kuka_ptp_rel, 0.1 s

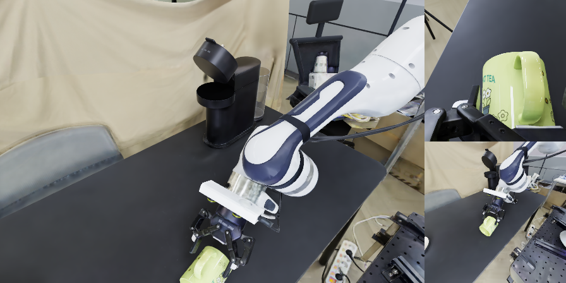R joints -57 54 60 -142 4 157 68, 394 244 82, -20 74 -64, 96 26 0, 84. Camera 175 404 663, 61 -48 -63, -62 -78 0

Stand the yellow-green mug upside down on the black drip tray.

PTP_REL {A1 0.22, A2 0.31, A3 -1.01, A4 0.86, A5 -0.43, A6 -1.07, A7 -0.98}
